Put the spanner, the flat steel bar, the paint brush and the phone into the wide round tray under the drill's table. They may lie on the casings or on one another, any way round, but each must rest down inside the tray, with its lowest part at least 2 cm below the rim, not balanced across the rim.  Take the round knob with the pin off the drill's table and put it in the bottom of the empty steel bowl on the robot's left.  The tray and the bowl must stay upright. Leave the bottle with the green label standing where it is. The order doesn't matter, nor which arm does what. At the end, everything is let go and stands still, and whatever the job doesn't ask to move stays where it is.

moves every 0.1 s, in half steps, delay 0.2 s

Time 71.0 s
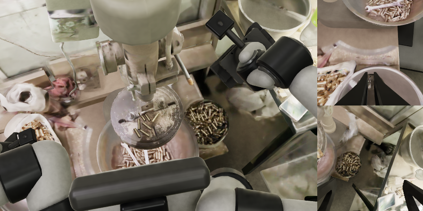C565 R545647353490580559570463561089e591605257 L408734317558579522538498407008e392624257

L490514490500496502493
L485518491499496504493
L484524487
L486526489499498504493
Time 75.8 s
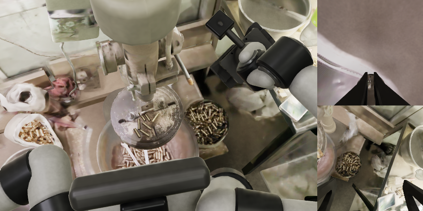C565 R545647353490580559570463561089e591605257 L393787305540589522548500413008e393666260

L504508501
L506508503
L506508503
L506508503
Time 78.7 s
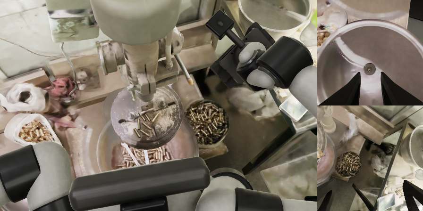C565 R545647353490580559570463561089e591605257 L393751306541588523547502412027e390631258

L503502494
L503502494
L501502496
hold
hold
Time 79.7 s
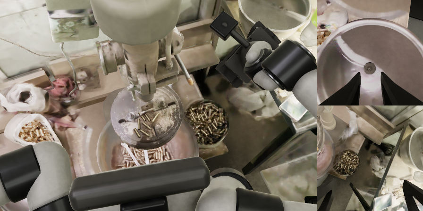C565 R550650355488582556563462568089e591607254 L393752306541588523548501412027e390631257

R567540512489474494500
R553532508491482494500e500518488
R550532505493480495500e501518492
R549522511496470491500
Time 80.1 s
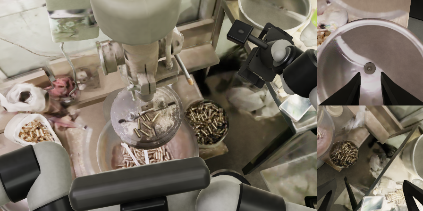C565 R562659356481586547548466581089e590610249 L393752306541588523548501412027e390631257

R545516510498478491500
R551534501491482494500
R555538502491474494500
R552530504493482493500
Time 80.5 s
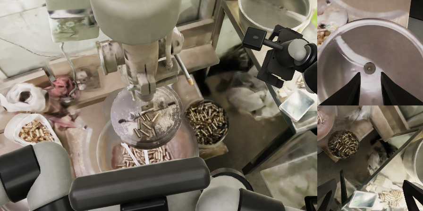C565 R569662358477588541530466589089e591611249 L393752306541588523548501412027e390631257

R546534503491480492500
R546538504489470492500
R548536503491480492500
R545536500491480492500
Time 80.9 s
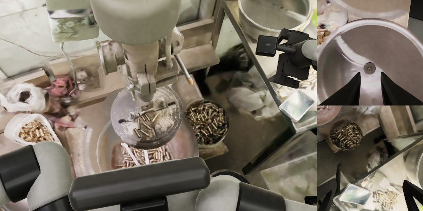C565 R580668360475591533513469594089e591609253 L393752306541588523548501412027e390631257

R544540502491470492500
R547534501491480492500
R545534500491478492500
R546538504491470492500
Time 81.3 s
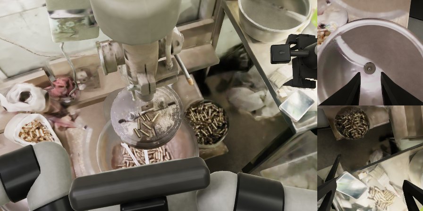C565 R590675360476594525499474597089e592607261 L393752306541588523548501412027e390631257

R546536503491480492500
R543538500491478492500
R546540504492470490500
R544536504493480493500
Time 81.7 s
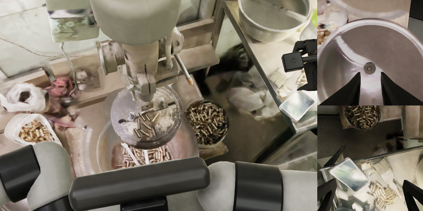C565 R598681360476596516479479596089e592607271 L393752306541588523548501412027e390631257

R538542501493478495500
R546544506493472493500
R542542506493478493500
R535550500491478494500
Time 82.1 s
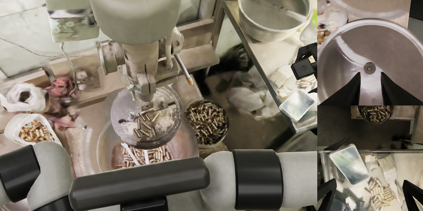C565 R609688361480598509462484591089e592609283 L393752306541588523548501412027e390631257

R538554503493476493500
R540558503493478493500
R531564500491480494500
R528568503493482497500
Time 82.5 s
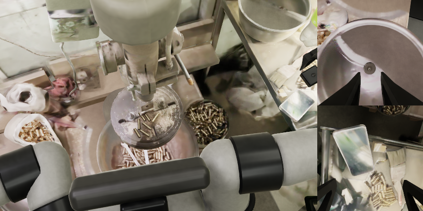C565 R617697362484599502448490585089e592615296 L393752306541588523548501412027e390631257

R522570500493482497500
R513552496494488499500
R501544496496494499500
R502540498
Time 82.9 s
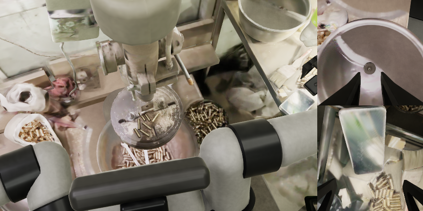C565 R622709363487599496438495579089e590623307 L393752306541588523548501412027e390631257

R502536500
R498534502
R502526500500498500500
R504520501
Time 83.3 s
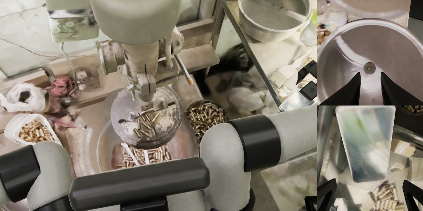C565 R622715362487599495437495578089e590627310 L393752306541588523548501412027e390631257

R500518500
R500518500
R502518500
R502518500
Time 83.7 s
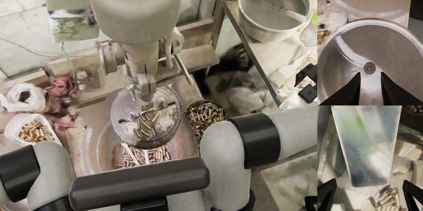C565 R622718362487599495437495577089e590629311 L393752306541588523548501412027e390631257

R502512498
R502506502
hold
hold
